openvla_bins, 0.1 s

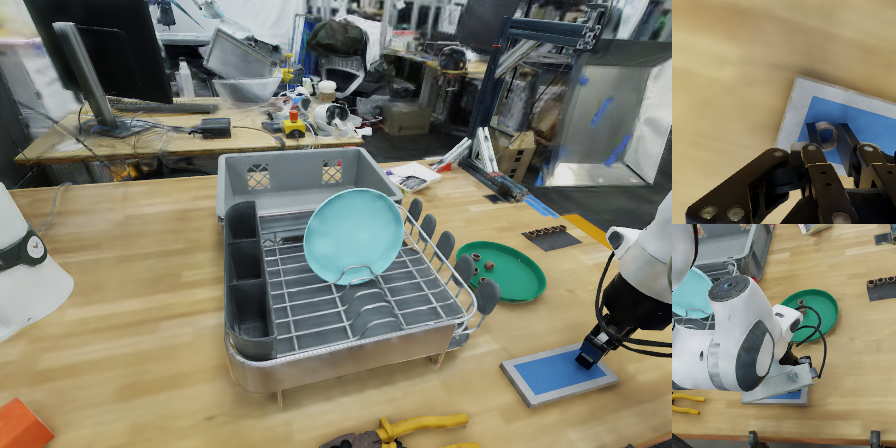R 402 210 514, -5 81 58, -86 26 -44, 19. Camera 480, 5 -81 -58

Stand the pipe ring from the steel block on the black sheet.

122 133 127 128 128 128 0
